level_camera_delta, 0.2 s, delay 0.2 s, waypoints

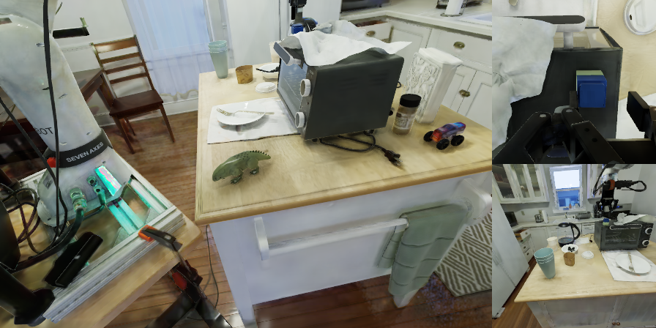R 148 125 884, 0 100 0, -10 0 100, 52. Camera 396, -7 62 78, 99 11 0

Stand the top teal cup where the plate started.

R450500540500500500499
